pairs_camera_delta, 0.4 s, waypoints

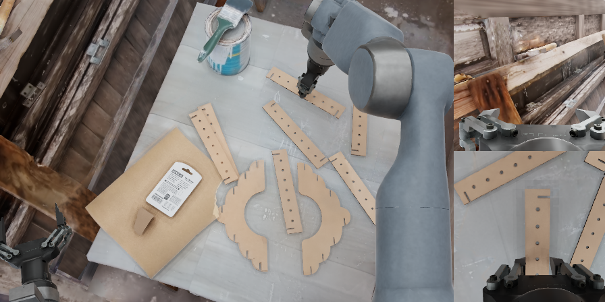R 186 -143 1322, -7 33 94, -56 77 -32, 33. L -390 117 1112, -29 -75 60, 96 -26 13, 103. Camera 1215, 0 -37 -93

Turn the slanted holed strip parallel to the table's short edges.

R: position x=-7 y=-9 z=+31 rotation rx=+0.5 ry=-5.6 rz=-14.1 grip=-11
